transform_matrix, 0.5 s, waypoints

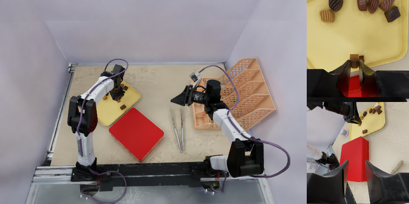R 316 -127 225, 43 87 -24, 56 -47 -68, 35. L 420 193 77, 31 18 -94, 46 -89 -2, 18. Camera -144 10 979, 51 -3 -86, -3 -100 2
right matrix: 0.704 0.561 0.435 0.316 -0.159 -0.472 0.867 -0.127 0.692 -0.680 -0.244 0.225; gripper: 0.035
left matrix: 0.831 0.464 0.307 0.420 0.429 -0.886 0.176 0.193 0.353 -0.015 -0.935 0.077; gripper: 0.018

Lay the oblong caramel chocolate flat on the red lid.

left matrix: 0.922 -0.224 0.317 0.247 -0.215 -0.975 -0.063 0.099 0.323 -0.010 -0.946 0.135; gripper: 0.005
